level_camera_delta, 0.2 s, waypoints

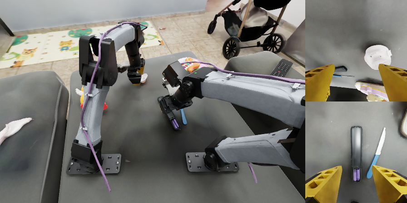R 93 487 323, -14 95 29, 92 1 39, 63. L -64 496 507, 15 97 -18, 9 17 98, 93. Camera 570, 1 81 58, 100 -1 0

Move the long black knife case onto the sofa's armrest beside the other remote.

R499502505501501499499 L500500500
